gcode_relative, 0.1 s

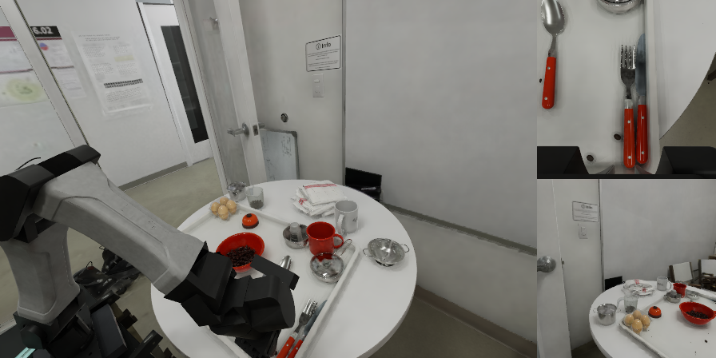R 265 -283 80, 49 5 -87, 11 -99 0, 21. Camera 135 -518 575, 59 68 -44, 69 -70 -15

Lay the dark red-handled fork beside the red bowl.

G91 G1 X9.2 Y-0.5 Z-3.7 A0.0 B0.0 C0.0 S21.9
